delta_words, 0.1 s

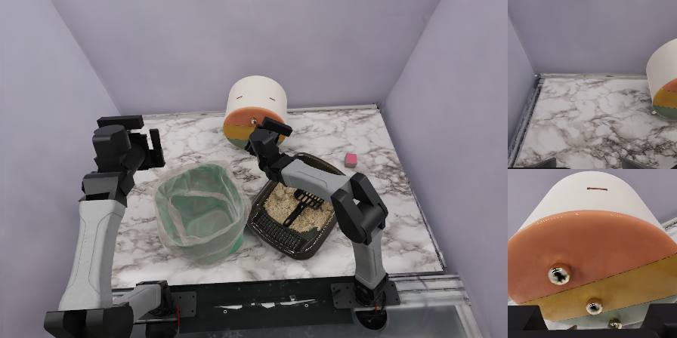R -10 780 609, -12 34 93, 88 46 -6, 33. L -305 632 452, -5 49 87, 100 0 6, 73. Camera 925, -1 84 54, 100 1 0

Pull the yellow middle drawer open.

R up 1 cw 1 open 1 L tipaway 0
